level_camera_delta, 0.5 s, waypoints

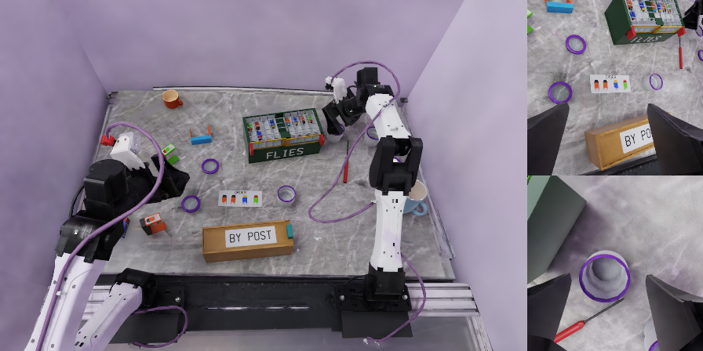R 277 892 737, -40 82 42, 70 -2 71, 81. L -205 684 391, 33 42 85, 88 -46 -12, 83. Camera 965, 2 86 51, 100 -2 0

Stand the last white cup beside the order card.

R500473495498501501501 L606565530508549522498
